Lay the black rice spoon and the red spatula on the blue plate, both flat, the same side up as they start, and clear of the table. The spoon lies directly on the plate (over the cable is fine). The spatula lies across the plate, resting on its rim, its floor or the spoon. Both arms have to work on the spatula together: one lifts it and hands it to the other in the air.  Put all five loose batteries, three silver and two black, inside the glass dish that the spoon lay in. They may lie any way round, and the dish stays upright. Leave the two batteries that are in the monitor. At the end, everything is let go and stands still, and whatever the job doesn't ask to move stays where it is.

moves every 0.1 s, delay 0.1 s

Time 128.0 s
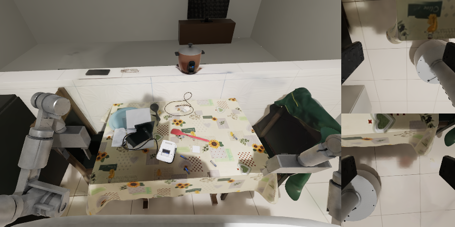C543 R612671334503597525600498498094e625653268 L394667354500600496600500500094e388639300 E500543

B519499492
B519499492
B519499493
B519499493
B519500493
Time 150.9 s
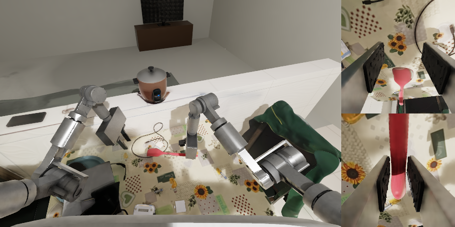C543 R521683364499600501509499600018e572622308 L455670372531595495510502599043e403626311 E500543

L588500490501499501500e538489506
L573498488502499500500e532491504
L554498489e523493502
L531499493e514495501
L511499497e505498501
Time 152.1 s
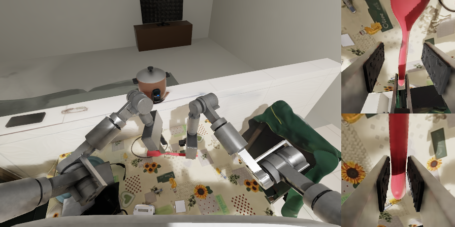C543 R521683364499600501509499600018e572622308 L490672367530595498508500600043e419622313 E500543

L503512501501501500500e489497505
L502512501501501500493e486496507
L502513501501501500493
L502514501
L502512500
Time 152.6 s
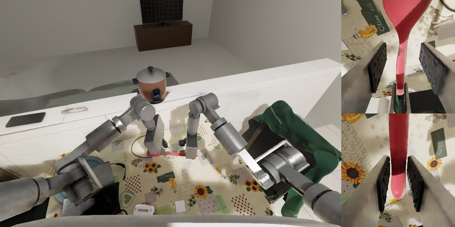C543 R521683364499600501509499600018e572622308 L491679368530595499509499600037e416622314 E500543

L503512500e495496504
L503513500e493495506
L502509500
Re496502496 L500504500500501501463
Re496502496 L500501500500501500463
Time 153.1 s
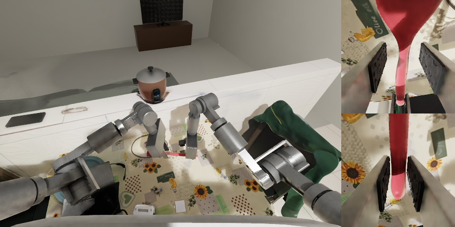C543 R521683364499600501509499600018e572622308 L492684368530595498510499600019e414621315 E500543

L500500500500500500481
L500500500500500500482
L500500500500500500482
R500500500500500500528
R500500499500500500528
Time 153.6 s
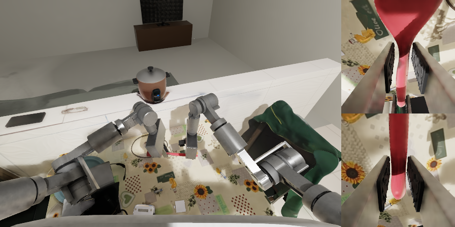C543 R521683364499600501509499600028e571623308 L492684368530596498510499599019e414621315 E500543

R500500500500500500517
hold
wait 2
R503488499 L492491501
R508475499 L483481502
R511464499 L475473503
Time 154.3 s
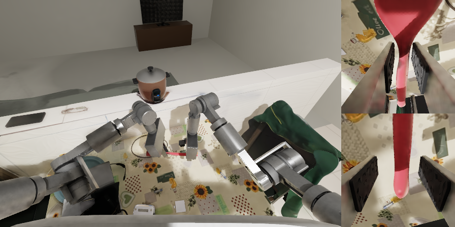C543 R522678363499600500509500600045e572622309 L489680368530595498511498599019e411620316 E500543

R512459500 L471469503e472489510
R513456500 L468467504e470487511
R514456499 L468467504
R508475500 L482481503
R502494501 L495496502
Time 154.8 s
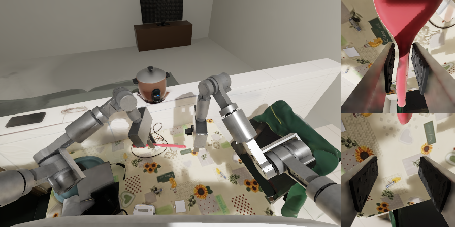C543 R528657363499600501509499600045e574617313 L475665370530596499510498599019e400617319 E500543

hold
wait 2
L490505500499499499490e493505497
L462521502497497498490e474516487
L424540502495494497490e452528474
L389553497494492496490e433534459
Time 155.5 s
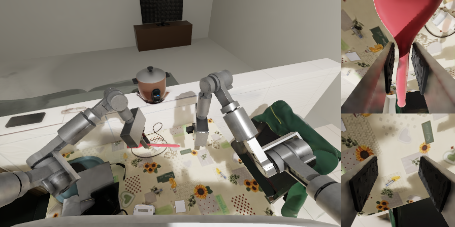C543 R528657363499600501509499600045e575616314 L459674371533594496506502600019e388621312 E500543

L367554490496491497490e424531448
L352548482499489500490e421523440
L352537473501490503490e426514437
L363522469503493505490e436503442
L392509473504496505490e452497454
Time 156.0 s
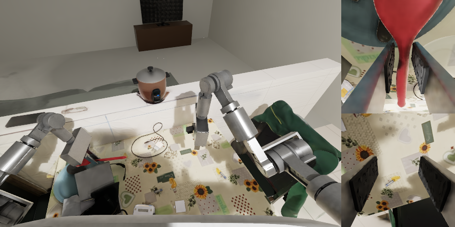C543 R528657363499600501509499600045e575616314 L385695361533595500491503600019e354632288 E500543

L436504482502498504490e472496472
L474501493e489497490
L496500498
hold
hold
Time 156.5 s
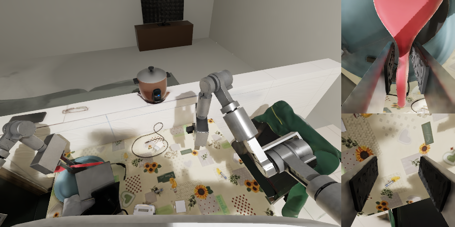C543 R528657363499600501509499600045e575616314 L368696357529596503489500599019e343631278 E500543

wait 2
L502503496
L503506491
L504507488
L503507489
L503507489
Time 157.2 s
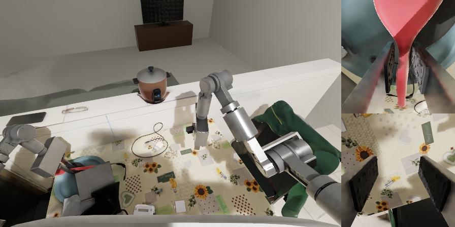C543 R528657363499600501509499600045e575616314 L370698353529596503490500599019e343633274 E500543

L503507488
L504508488
L504508488
L503507489
L502509490
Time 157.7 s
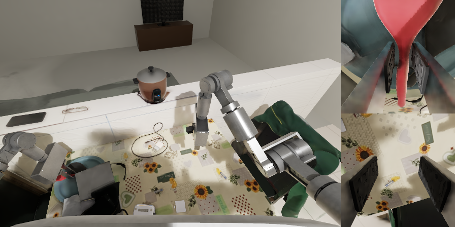C543 R528657363499600501509499600045e575616314 L372702347529596503490500599019e343636268 E500543

L502511492
L503512492
L502510493
L501511496
L501513499
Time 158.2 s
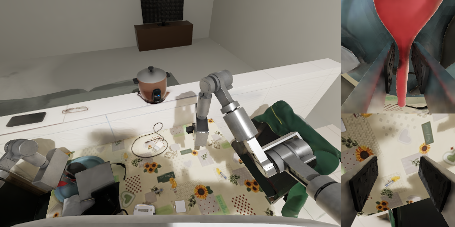C543 R528657363499600501509499600045e575616314 L373707344529596503489500599019e344639264 E500543

L500510500
L500504500500499500516
L500501500500499500516
L500500500500500500508
hold
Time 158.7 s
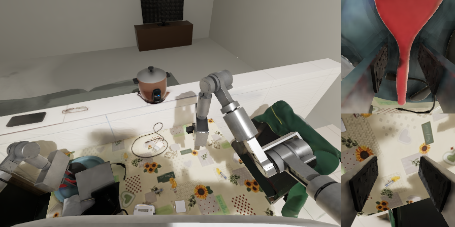C543 R528657363499600501509499600045e575616314 L373710344529596503489500599034e344639264 E500543

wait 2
L500481500
L500463500
L499452501
L499447500
L499446500500500500505
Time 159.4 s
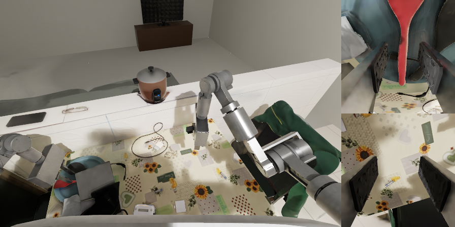C543 R528657363499600501509499600045e575616314 L373692343530595503489500599034e341635267 E500543

L499446500500500500505
L499446501500500500505
L500445501
L500448501
L499450501
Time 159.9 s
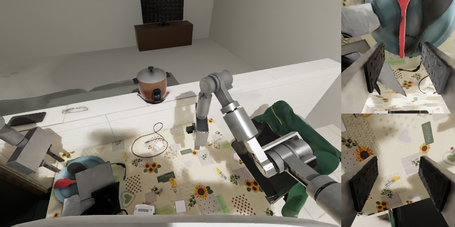C543 R528657363499600501509499600045e575616314 L373663343530595503488501599042e336627275 E500543

L499471501
L499492501
hold
hold
R502506500500503501500e503506497
R510521499501511503500e511520488
